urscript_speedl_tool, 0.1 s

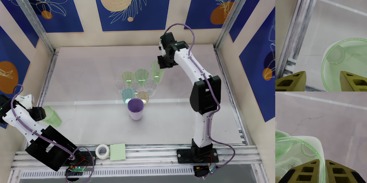R 138 795 646, -9 92 38, 98 2 19, 6. L -502 801 343, -12 92 37, 94 -2 34, 40. Camera 948, -1 86 51, 100 2 0

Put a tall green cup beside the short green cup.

speedl(in_tool([-0.003, -0.002, 0.006, 0.00, 0.00, 0.00]), a=5) # right
rq_move(255) # right
speedl(in_tool([0.000, -0.002, 0.022, 0.00, 0.00, 0.00]), a=5) # left
rq_move(142) # left
